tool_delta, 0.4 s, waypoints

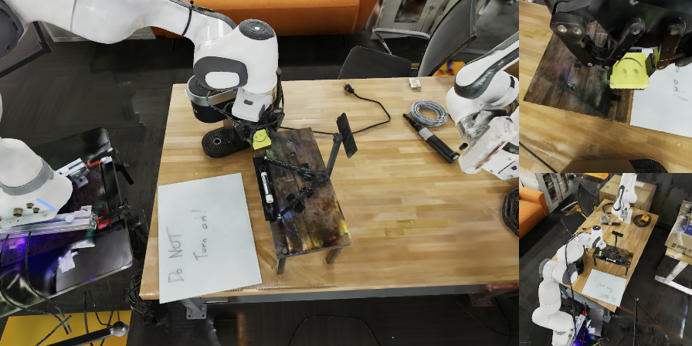R 0 696 569, 2 100 1, -93 2 -38, 49. Camera 952, 0 84 55, 100 0 0

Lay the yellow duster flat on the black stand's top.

R498417528497501522460
